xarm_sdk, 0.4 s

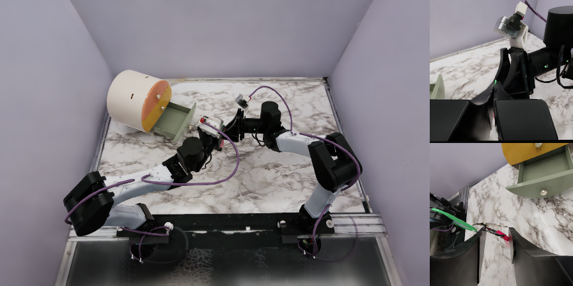R 317 8 183, 14 99 -10, 87 -17 -47, 37. L 289 13 259, 86 -51 2, -51 -86 2, 2. Camera -173 44 954, 50 -1 -87, -2 -100 0
right.set_servo_cartesian([316.7, 7.7, 183.3, -101.7, -61.2, 2.3])
right.set_gripper_position(356)
left.set_servo_cartesian([289.2, 12.8, 258.8, 50.0, -88.2, 99.3])
left.set_gripper_position(22)

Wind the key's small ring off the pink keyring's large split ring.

right.set_servo_cartesian([317.7, 10.0, 189.5, -98.4, -62.8, -1.4])
right.set_gripper_position(352)
left.set_servo_cartesian([292.6, 19.5, 251.4, 210.9, -89.1, -59.8])
left.set_gripper_position(0)
